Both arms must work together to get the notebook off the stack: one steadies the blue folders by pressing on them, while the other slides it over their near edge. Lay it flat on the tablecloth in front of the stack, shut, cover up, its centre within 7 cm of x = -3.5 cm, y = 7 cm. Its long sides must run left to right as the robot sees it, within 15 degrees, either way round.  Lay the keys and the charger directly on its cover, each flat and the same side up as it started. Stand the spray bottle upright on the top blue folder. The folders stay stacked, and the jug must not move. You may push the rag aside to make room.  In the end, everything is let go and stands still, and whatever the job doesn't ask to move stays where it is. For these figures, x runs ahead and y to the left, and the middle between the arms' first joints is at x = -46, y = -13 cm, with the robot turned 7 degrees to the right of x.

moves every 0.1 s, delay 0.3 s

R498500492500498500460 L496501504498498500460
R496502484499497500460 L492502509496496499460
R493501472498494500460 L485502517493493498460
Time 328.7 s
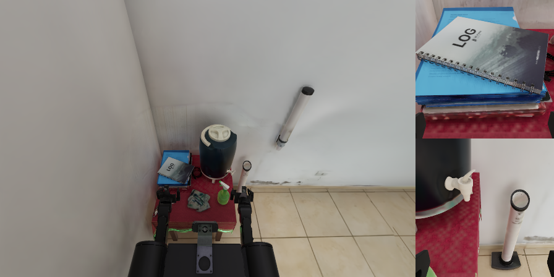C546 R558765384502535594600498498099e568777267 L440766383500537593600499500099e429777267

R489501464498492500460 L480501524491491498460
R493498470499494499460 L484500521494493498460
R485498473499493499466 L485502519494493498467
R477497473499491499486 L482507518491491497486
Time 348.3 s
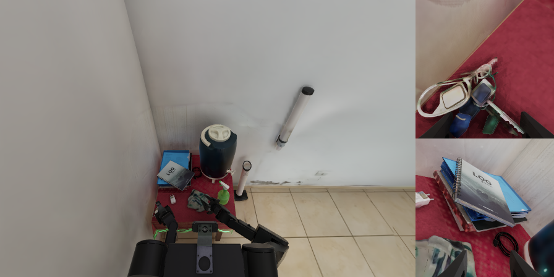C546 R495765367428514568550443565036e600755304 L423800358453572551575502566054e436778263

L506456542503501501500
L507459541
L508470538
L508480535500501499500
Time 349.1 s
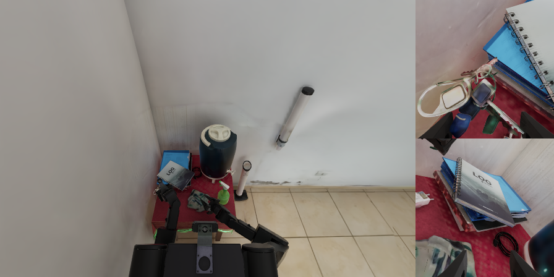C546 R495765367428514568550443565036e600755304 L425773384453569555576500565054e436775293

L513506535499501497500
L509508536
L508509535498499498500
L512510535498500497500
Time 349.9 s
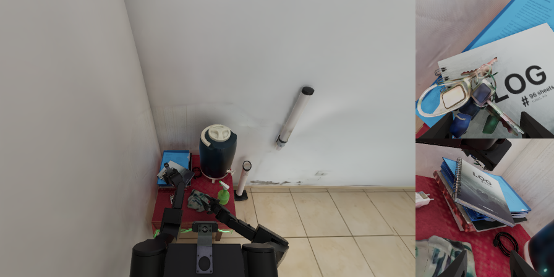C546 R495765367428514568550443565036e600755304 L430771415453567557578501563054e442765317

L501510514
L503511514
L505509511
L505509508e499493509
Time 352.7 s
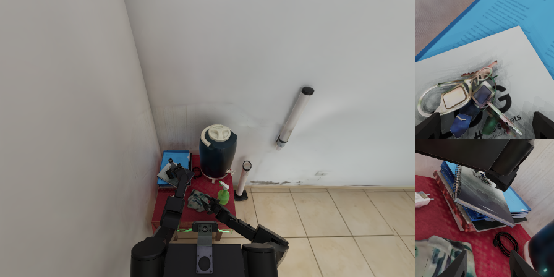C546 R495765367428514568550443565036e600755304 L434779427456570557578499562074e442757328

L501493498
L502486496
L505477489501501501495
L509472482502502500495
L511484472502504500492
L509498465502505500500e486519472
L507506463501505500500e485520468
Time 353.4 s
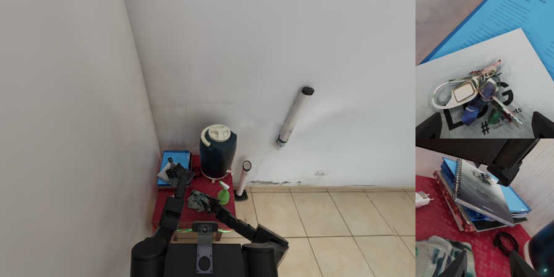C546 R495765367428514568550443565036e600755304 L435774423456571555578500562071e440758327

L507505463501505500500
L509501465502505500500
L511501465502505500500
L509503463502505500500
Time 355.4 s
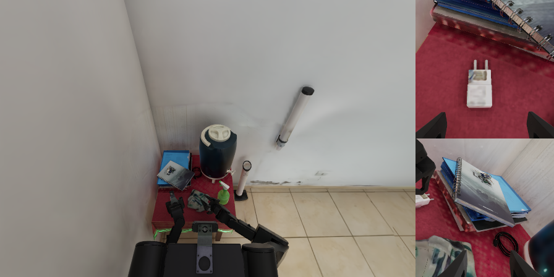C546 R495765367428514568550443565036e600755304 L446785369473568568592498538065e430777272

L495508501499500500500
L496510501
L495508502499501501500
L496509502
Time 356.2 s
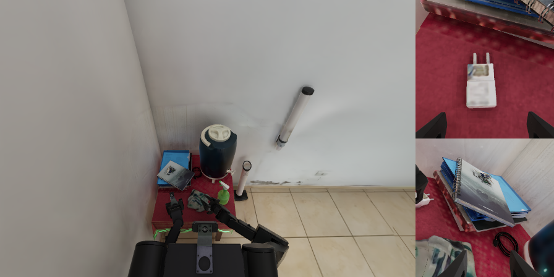C546 R495765367428514568550443565036e600755304 L445792370475569568594500535065e428777271

hold
hold
hold
hold
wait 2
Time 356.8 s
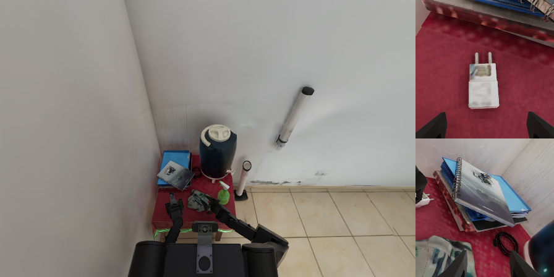C546 R495765367428514568550443565036e600755304 L444792370475569568594500535065e428777271

L499505504
L497511508
L493517512
L491519516
L491515517
L492513514
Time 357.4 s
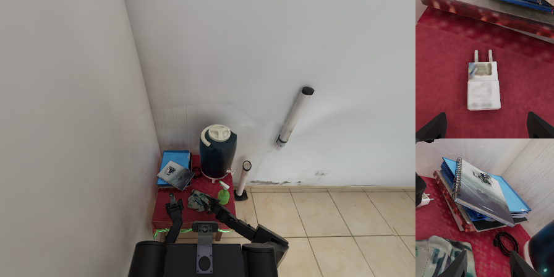C546 R495765367428514568550443565036e600755304 L444796371476570567594499535065e428777271

L494510510
L495508509
L497503507
L498500504
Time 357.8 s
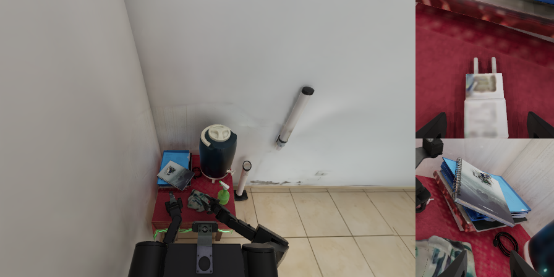C546 R495765367428514568550443565036e600755304 L441802377475570567594499535065e428777274

L499498502501500500495
L499498502501500500495
L499498502501500500490
L499498502501500500490
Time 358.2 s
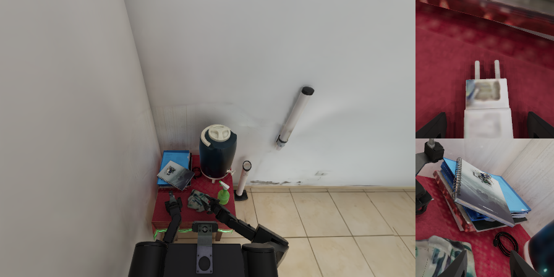C546 R495765367428514568550443565036e600755304 L440804378475570567594500535064e427777275

L500498501500500500490
L499498501500500500490
L500498502501500500490
L499498501501500500490
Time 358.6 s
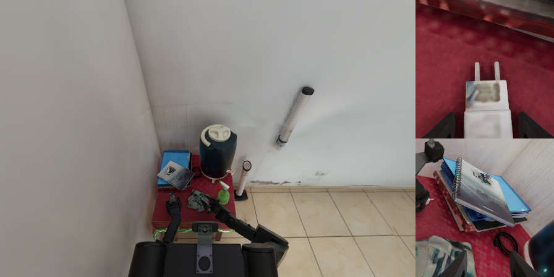C546 R495765367428514568550443565036e600755304 L440804378475570567594499535049e427777275

L500499500500500500490
L500500500500500500490
L500500500500500500490
L500500500500500500495
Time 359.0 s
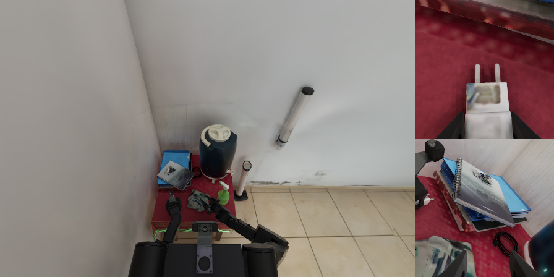C546 R495765367428514568550443565036e600755304 L440803378475570567594499535034e427776275

L500500500500500500495
L500500500500500500495
L500500500500500500505
hold
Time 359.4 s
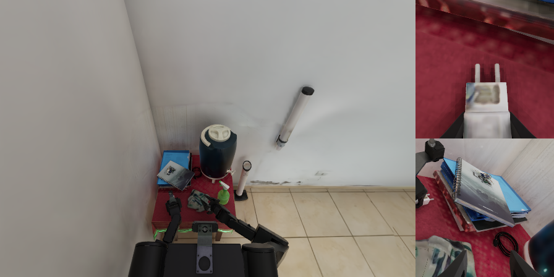C546 R495765367428514568550443565036e600755304 L440803378475570567594499535032e427776275

hold
L503495494
L505491487
L509478479
L512469471
L515455476
L513444485
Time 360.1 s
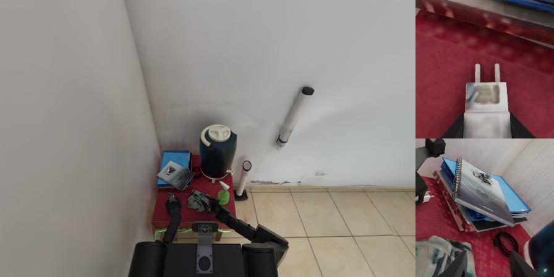C546 R495765367428514568550443565036e600755304 L440800377474570567593500537032e427776275

L511440502503502499500
L510439517504502499500
L510458532505501500500e517500538
L511481536504501500500e522500532
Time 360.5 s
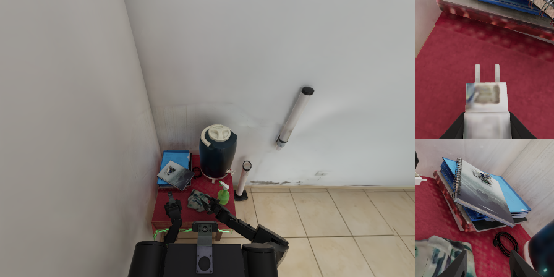C546 R495765367428514568550443565036e600755304 L442785367474572564593501537032e427776273

L512501535
L509506522
L508503525
L510505530
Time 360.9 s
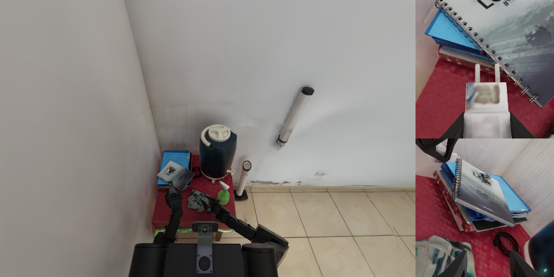C546 R495765367428514568550443565036e600755304 L444770379474568568593500536032e429776286

L513506538e522495530
L510504526e519497519
L511508523498500497500
L511507529
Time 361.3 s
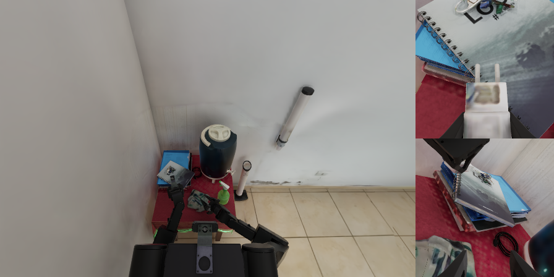C546 R495765367428514568550443565036e600755304 L445771392473568568594501535032e433774296

L512506535
L512502526
L512509519
L511512517
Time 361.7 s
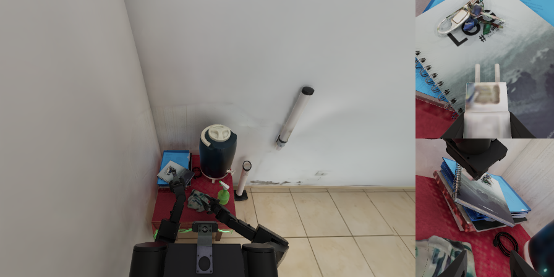C546 R495765367428514568550443565036e600755304 L446772402473569568593501536032e436772303

L512511516
L512506514e504493514
L512506511e502494512
L510504507
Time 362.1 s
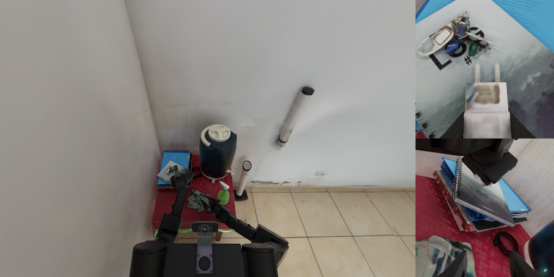C546 R495765367428514568550443565036e600755304 L447774411473569568593501536032e438769310

L508507502
L507508500
L508511499
L508512498
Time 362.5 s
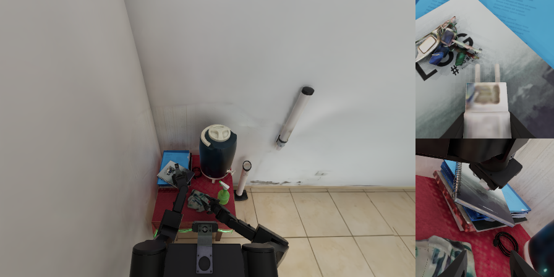C546 R495765367428514568550443565036e600755304 L448775414475569567593499536032e438767313

L508513497e498500499
L508509498e497499501
L505506498
L502504498
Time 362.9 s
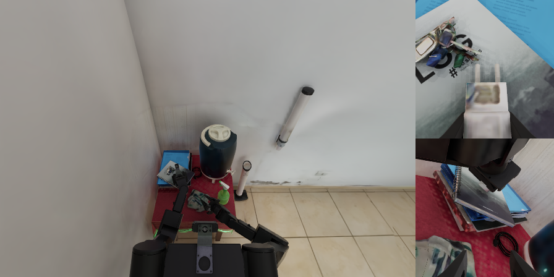C546 R495765367428514568550443565036e600755304 L448777415475569568593498536032e438767313

L503504498
L504504498
L504504498
L503503499
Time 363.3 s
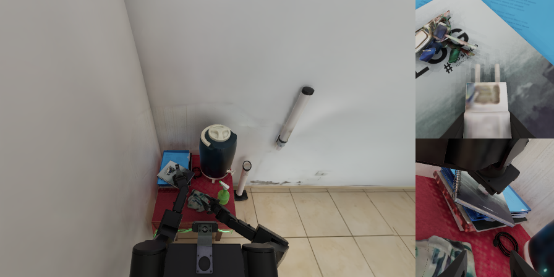C546 R495765367428514568550443565036e600755304 L449778414475569568593498536032e437767313

L502502499
hold
hold
hold
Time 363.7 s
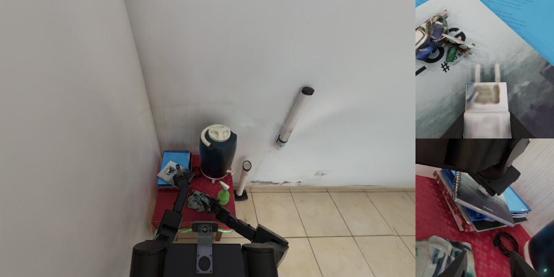C546 R495765367428514568550443565036e600755304 L450778414475569568594499535032e437767314

hold
R496502502502501498500 L500501500500500500522
R492503503504502496500 L500501500500500500522
R483504503506504494500 L501493497499500500515
R476508503508504491500 L502486495
R471512505509505488500 L503473502500504501490
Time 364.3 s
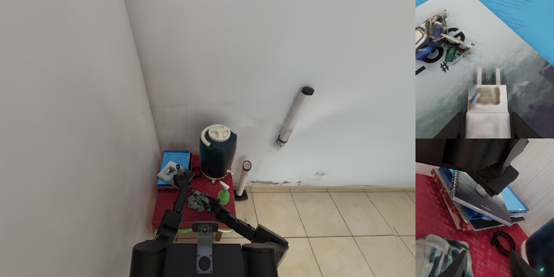C546 R494764368430513570550439562036e598756304 L450778414475569568594499535051e437767314

R470514507510506486500 L503466508500507500495
R469511509511506487500 L501471522499512500490
R469512508511506487500 L502477533497516499490
R470514509510506486500 L499486537495515500490
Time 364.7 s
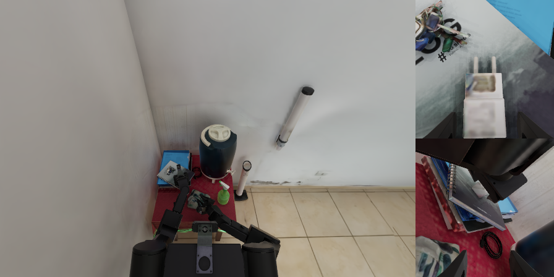C546 R487767369437513577545425550036e590761306 L452777412478573564595500532046e436766315

R470515509510506486500 L496495538493515500490
R476513511510505487500 L497501538495510500490
R480515511507504489500 L494504539497503501490
R486514512507505489500 L499509537496503500490
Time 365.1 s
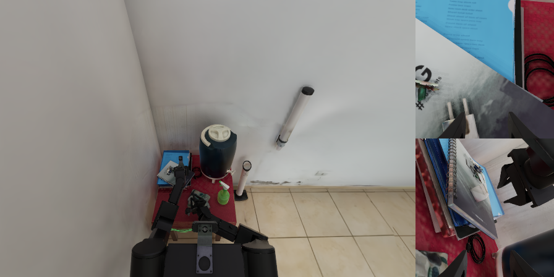C546 R476769372448510585534411531036e576765311 L456769424496577564600499507032e431758325

R490510508505503493500 L501508523497502500490
R488511509505502493500 L506510522498500499491
R490513513508504490500 L513512528500501499493
R487515514507504490500 L514518528497500498495
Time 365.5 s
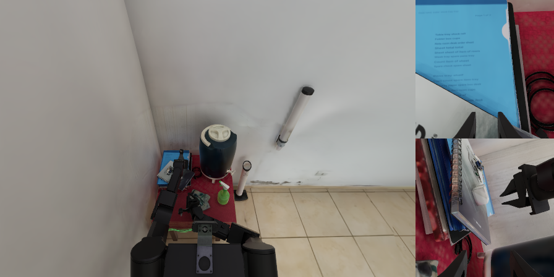C546 R469773375455507589523405519036e566766314 L453771438500579561600501499015e430747336

R491511508504502494500 L511507517
R493511509504502493500 L508512505
R493510511506503491500 L508516502
R489510511506503492500 L509520499
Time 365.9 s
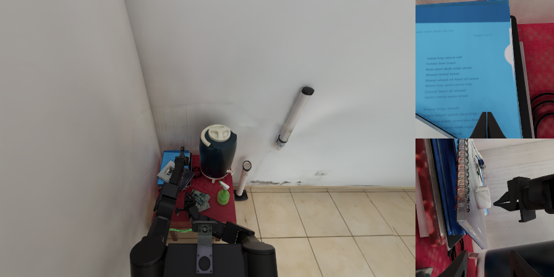C546 R465776379460503591515402510036e560766316 L454775447500579561600501499000e433740342

R491507507504502495500 L511512499
R494508507503502495500 L512508500
R496507507504502495500 L512506501
R495505507503501495500 L512506500
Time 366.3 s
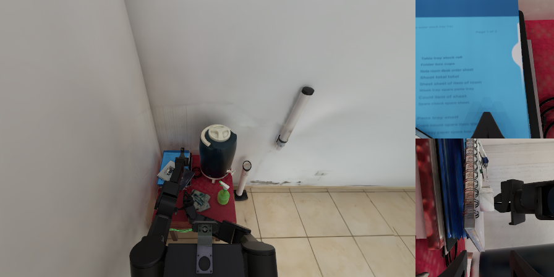C546 R463779382464500593507400502036e555765318 L454781448499580560600502500000e435738344

R495503504502500497500 L512505500
R498500503 L512505499
R498501502 L512508497
R497500501 L512507497
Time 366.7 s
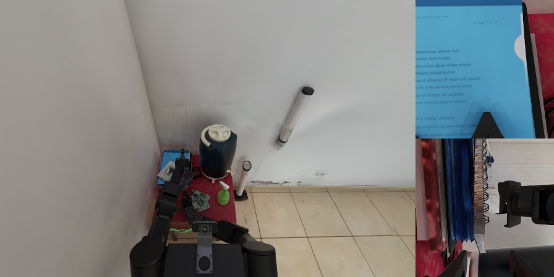C546 R462781383466498594502400499036e552765319 L454784448499580561600502500000e435738344

R497500501 L512507496
R498500501 L512507496
R498500501 L511507496
L512507496
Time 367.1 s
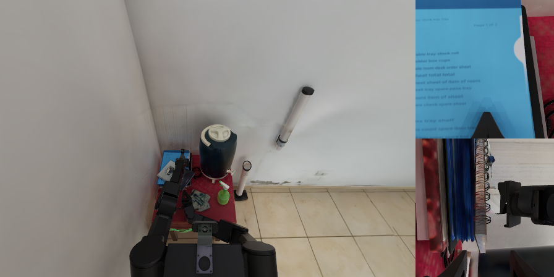C546 R462781384466498594502400499036e551765319 L454784449499579561600502500000e435738344

L512507496
L511507496
L512507496
L512507496
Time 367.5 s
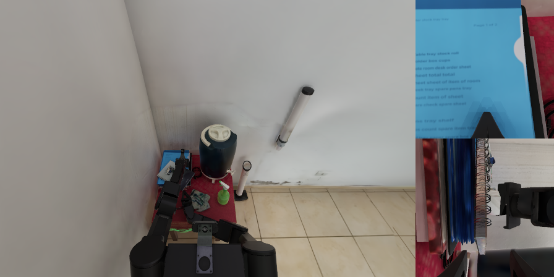C546 R461782384466498594501400498036e551764319 L454784449499579561600502500000e435738344

L511507496
L511507496
L510506496
L510506496
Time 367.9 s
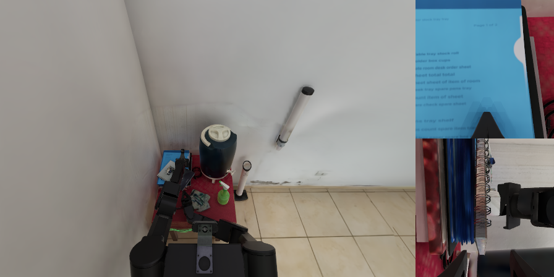C546 R461782384466498594501400498036e551764319 L454784449500579562600501500000e435738344

L509506496
L508506496
L508506496
R498501508 L507507497
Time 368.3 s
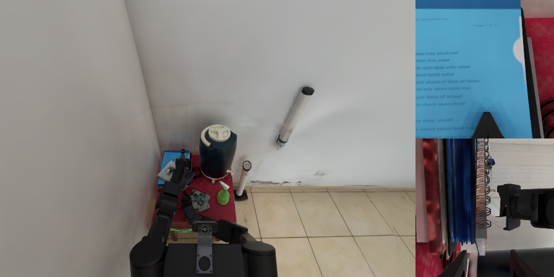C546 R461782384466498594501400498036e550764320 L454784449500579562600500500000e436738344

R495503515 L505508497
R493504523 L503508497
R494506527 L501509497
R498506526 L501509497
R501505523498502499500 L501508497
R503504513 L501508497
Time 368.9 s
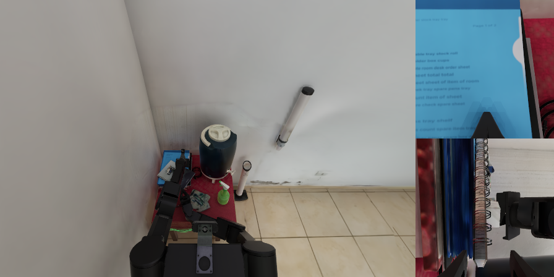C546 R457782388464496593501400496036e547763322 L455784449501578562600500499000e436738344

R504502507 L501508496
R503502503499502501465 L500508496
R503501502499502501465 L500508496
R502501502499501501479 L501508496
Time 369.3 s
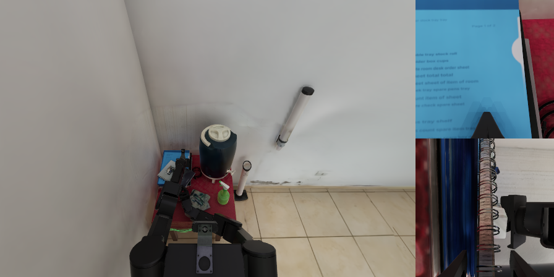C546 R456783395464497593500400497036e543760325 L455784449501578562600500499000e436738344

R502499501499501502489 L500508496
R502499501499501502489 L500508496
R502499500500501501489 L500508496
R504499500500498501490 L500508496
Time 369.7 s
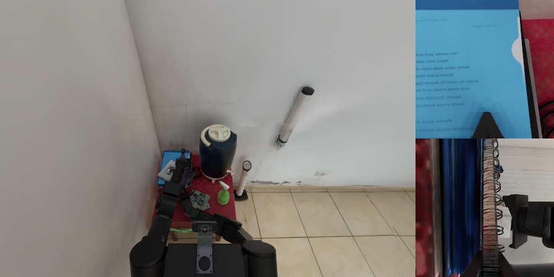C546 R456783395465497593500400497012e542760325 L455784449501578562600500499000e436738344

R508499500500495500490 L500508496
R516500500500490500490 L500508496
R524500500500487500490 L500508496
R531499502501485499490 L500509496
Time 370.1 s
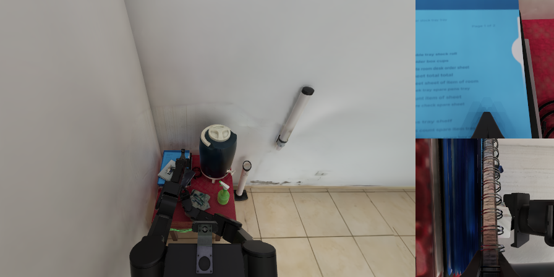C546 R457783395463498593501400498012e545760325 L455784449501578562600500499000e436738344

R534500503501484499490 L500508496
R531499504501485499490 L500508496
R527500503501486498490 L500508496
R519500502501490498490 L500508496
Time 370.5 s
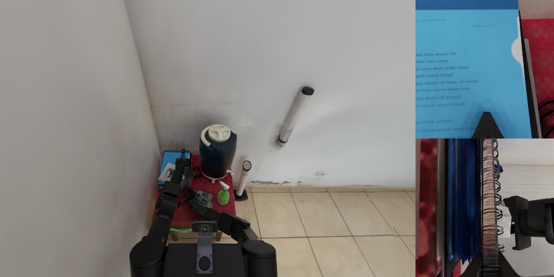C546 R463784395445498583502400499012e556759326 L455784449501578562600500499000e436738344

R515500502501493499490 L499508496
R508500501500496499490 L499508496
R505500501 L499508496
R503500501 L499508496
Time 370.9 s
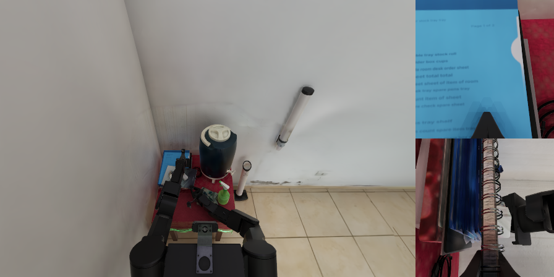C546 R471784396431498573502400499012e567756328 L455784449501578562600500499000e436738344

R503500500 L499508496
R503500500 L499508496
R503500500 L499508496
R503500501 L500508496
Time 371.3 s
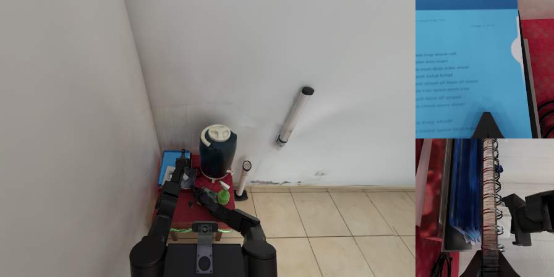C546 R472784396430498571501400499012e568755328 L455784449501578562600500499000e436738344

R503500500 L499508496
R502500500501500500524 L499508496
R501500500501500500524 L499508496
R500501500500500500521 L499508496
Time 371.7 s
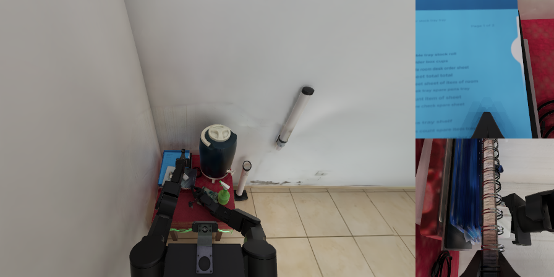C546 R473784396430499571501400499012e569755328 L455784449501578562600500499000e436738344

R499502500 L499508496
R499502499 L499508496
R499502499 L499508496
L499508496
